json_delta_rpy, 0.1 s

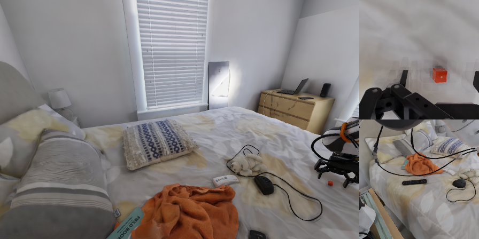R 557 -451 19, 0 2 -100, 83 56 1, 88. Camera 281 422 600, 88 -28 -38, -32 -95 -2

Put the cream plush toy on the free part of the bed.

{"arm": {"position": {"x": 0.1, "y": 0.3, "z": 11.2}}}
